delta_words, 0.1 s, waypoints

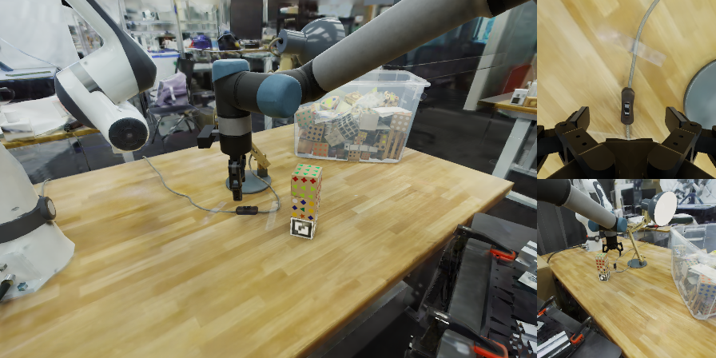R -80 350 575, 0 100 0, 0 0 100, 85. Camera 431, -1 49 87, 100 2 0

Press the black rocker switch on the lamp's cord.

R up 1 tipaway 0 open 1
